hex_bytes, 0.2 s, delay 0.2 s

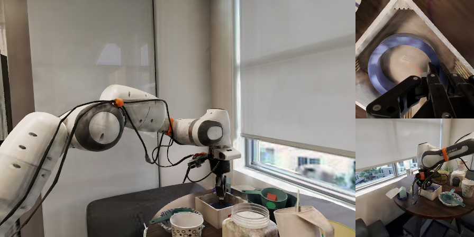R 157 374 888, 4 100 -4, 30 2 95, 11. Camera 412, 0 7 100, 100 2 0

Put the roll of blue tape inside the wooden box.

7FD8077F47F480B7F0B43
